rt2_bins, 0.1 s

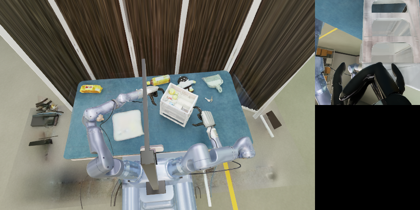R 349 -286 208, 36 81 -47, 86 -9 50, 105, tips -16 73 137, -22 164 138, -26 84 88, -42 83 81, -55 84 64. L 482 -62 239, -52 -68 -52, 80 -60 -2, 99, tips 30 73 133, 45 158 136, 36 81 79, 48 81 65, 66 80 60. Camera -177 -32 1308, 50 -1 -87, -6 -100 -2

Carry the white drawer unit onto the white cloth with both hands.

0 128 129 128 128 130 129 0 128 128 128 128 128 128 128 128 128 128 128 128 128 128 128 128 129 128 128 128 128 1 128 128 128 128 128 128 128 128 128 128 128 128 128 128 128
